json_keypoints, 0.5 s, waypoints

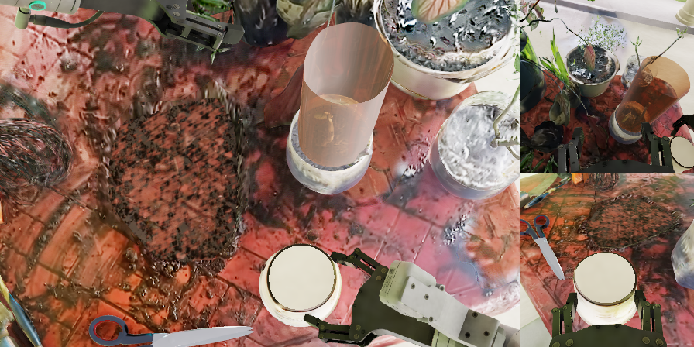R 262 -82 59, 49 76 -43, 84 -54 0, 71. L 516 -9 283, 2 -85 -52, -97 -15 20, 71. Camera 158 -16 856, 30 -1 -95, -14 -99 -3
{"right": {"points": [204.2, -173.7, 110.3, 224.0, -57.9, 58.6, 301.0, -106.9, 58.7]}, "left": {"points": [514.1, 93.3, 345.8, 472.2, -15.6, 292.3, 560.7, -2.4, 273.9]}}

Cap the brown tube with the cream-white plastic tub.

{"right": {"points": [204.1, -172.7, 110.1, 225.8, -58.0, 58.6, 299.1, -104.7, 58.8]}, "left": {"points": [514.0, 93.1, 345.9, 471.6, -15.8, 292.4, 561.1, -2.4, 273.8]}}
